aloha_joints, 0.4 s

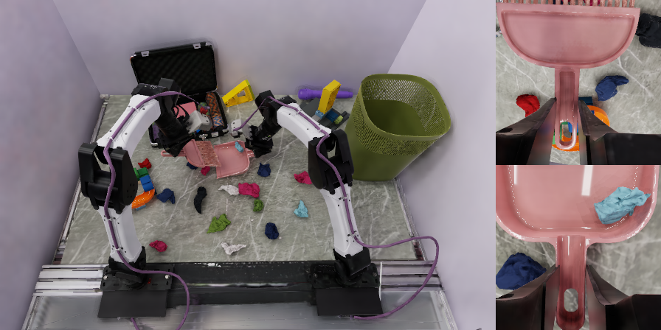R joints 25 136 116 -60 -28 -70, 422 -51 51, -6 50 -86, 99 12 0, 26. L joints -12 112 101 -73 13 54, 367 212 143, 6 -25 -97, -92 -38 4, 21. Camera -180 9 947, 52 -3 -85, -2 -100 3
[-0.217, 1.951, 1.766, -1.273, 0.225, 0.939, 0.24, 0.434, 2.366, 2.016, -1.044, -0.497, -1.215, 0.30]

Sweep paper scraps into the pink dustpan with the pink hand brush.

[-0.122, 1.880, 1.767, -1.370, 0.216, 1.098, 0.00, 0.435, 2.366, 2.017, -1.046, -0.481, -1.207, 0.00]
